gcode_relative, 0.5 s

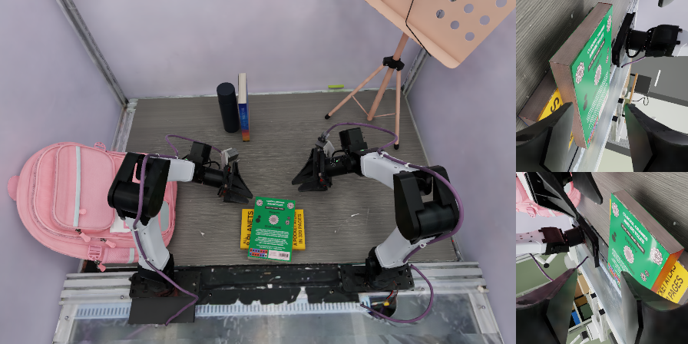R 259 -99 127, 9 89 -45, -5 -45 -89, 42. L 247 63 77, -13 -93 -33, -5 -33 94, 45. Camera -188 6 964, 51 2 -86, -2 -100 -4

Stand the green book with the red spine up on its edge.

T1 G91 G1 X-18.9 Y-14.7 Z-35.4 A-0.6 B4.5 C-1.5 S42.8
T2 G91 G1 X0.4 Y-0.3 Z0.4 A0.0 B0.0 C0.0 S44.1
